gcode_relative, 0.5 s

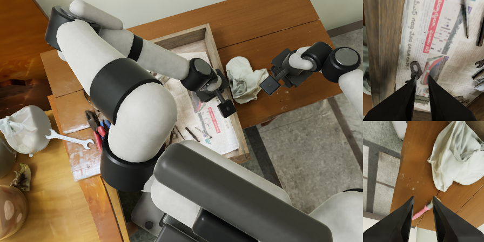R 428 -47 130, 0 0 -100, 35 94 0, 33. L 296 134 68, 3 1 -100, -88 47 -2, 21. Camera -19 54 912, 22 13 -97, 49 -87 0

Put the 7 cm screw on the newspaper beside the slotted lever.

T1 G91 G1 X0.0 Y0.0 Z0.0 A0.0 B0.0 C0.0 S34.3
T2 G91 G1 X-87.2 Y-46.9 Z-10.8 A-0.2 B0.1 C18.8 S20.4
